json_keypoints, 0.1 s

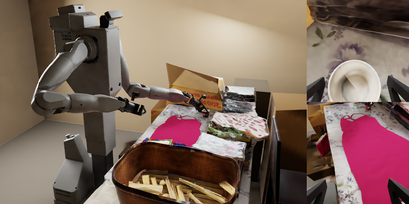R 336 -52 270, 25 84 -48, 96 -28 0, 81. L 635 637 58, 74 34 -58, 42 -91 0, 84. Camera 1041 -1637 961, -34 88 -34, 93 36 0
{"right": {"points": [306.8, -153.1, 328.3, 287.7, -37.9, 270.6, 385.0, -66.5, 270.4]}, "left": {"points": [546.0, 595.7, 127.2, 656.8, 589.7, 58.0, 613.3, 684.2, 58.2]}}

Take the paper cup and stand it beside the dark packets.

{"right": {"points": [306.5, -152.9, 328.2, 287.3, -37.5, 270.4, 385.3, -66.5, 270.4]}, "left": {"points": [530.2, 587.7, 140.7, 641.4, 581.6, 71.8, 597.6, 676.5, 72.0]}}
